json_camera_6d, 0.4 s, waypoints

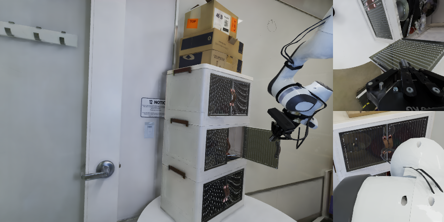R 567 152 861, -19 76 63, -17 -65 74, 0. Camera 628, 5 -100 -4
{"arm": {"position": [0.567, 0.152, 0.861], "rotation": [-0.967, -0.032, -0.251, -0.170, -0.653, 0.738], "gripper": 0.000}}

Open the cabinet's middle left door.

{"arm": {"position": [0.573, 0.156, 0.873], "rotation": [-0.973, -0.041, -0.228, -0.146, -0.656, 0.740], "gripper": 0.000}}
